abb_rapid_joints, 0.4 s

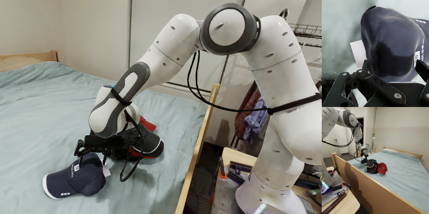R joints 3 38 9 -114 18 161 38, 632 151 55, 15 22 -96, 66 70 27, 87. Camera 200 516 589, 35 -84 -43, -90 -43 10
MoveAbsJ [3.5,37.6,8.7,-114.1,17.5,161.2,37.9], vmax, fine, tool0;
g_MoveTo 87.4;

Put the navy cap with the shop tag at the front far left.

MoveAbsJ [3.3,37.6,8.5,-113.9,16.4,160.5,36.6], vmax, fine, tool0;
g_MoveTo 88.0;
